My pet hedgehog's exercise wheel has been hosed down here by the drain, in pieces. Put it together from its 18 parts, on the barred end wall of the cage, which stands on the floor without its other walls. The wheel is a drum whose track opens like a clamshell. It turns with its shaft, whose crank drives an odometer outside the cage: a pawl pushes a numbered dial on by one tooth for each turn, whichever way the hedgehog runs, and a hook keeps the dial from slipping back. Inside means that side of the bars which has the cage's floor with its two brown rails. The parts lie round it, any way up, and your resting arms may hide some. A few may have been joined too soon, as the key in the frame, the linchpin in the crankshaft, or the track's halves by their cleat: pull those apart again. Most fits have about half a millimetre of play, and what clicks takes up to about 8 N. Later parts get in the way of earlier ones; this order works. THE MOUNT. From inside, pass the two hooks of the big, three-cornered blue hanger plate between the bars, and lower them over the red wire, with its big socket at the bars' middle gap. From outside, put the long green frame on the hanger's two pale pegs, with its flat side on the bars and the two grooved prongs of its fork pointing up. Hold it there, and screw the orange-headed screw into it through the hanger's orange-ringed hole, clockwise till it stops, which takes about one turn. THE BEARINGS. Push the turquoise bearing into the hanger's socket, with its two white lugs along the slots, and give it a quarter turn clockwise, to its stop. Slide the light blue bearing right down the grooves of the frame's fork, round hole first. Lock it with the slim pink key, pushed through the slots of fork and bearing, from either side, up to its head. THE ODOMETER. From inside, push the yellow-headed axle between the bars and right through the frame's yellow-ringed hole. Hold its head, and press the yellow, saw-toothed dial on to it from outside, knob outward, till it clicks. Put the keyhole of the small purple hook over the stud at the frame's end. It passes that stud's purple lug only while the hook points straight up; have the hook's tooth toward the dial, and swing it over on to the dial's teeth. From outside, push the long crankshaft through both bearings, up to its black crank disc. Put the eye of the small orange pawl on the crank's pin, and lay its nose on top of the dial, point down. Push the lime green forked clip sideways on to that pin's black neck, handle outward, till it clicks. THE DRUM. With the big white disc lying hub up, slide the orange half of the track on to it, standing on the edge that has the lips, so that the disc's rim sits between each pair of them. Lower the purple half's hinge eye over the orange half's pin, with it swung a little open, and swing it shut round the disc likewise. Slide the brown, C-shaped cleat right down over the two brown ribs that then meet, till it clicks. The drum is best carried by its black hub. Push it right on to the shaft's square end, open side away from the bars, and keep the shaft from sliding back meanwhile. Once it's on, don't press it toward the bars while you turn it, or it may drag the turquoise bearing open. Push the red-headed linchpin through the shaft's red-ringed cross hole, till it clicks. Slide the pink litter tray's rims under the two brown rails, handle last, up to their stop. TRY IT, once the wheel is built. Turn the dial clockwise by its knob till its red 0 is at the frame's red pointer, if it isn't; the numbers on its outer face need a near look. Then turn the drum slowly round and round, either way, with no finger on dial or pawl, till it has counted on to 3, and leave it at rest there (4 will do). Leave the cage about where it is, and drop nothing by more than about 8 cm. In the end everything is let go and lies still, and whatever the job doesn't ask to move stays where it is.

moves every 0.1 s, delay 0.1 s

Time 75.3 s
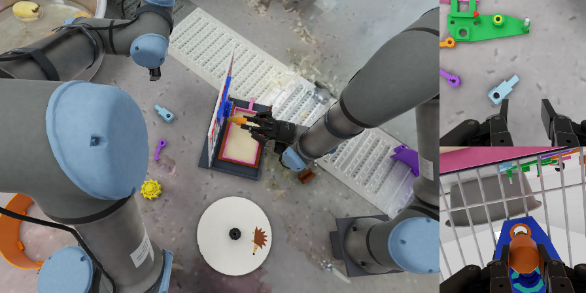C569 R528709351403499523477483404031 L451688382475597498481497598035

L434565487499467499500
L414587474498455499500
L411590462497451499500
L425578458498456500500
L451553467498469500500
